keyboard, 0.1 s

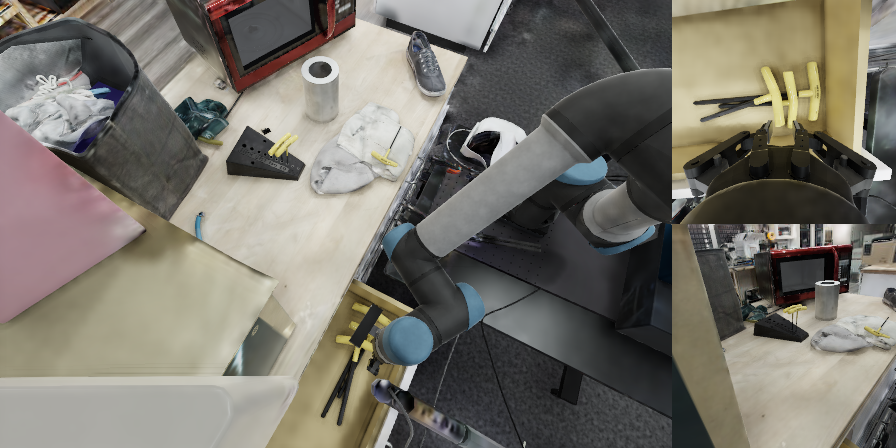R 111 865 49, -3 100 2, 57 0 82, 33. Camera 798, 0 92 40, 100 0 0

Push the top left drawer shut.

> d26 r11 s2 i1 q1 j1 x13
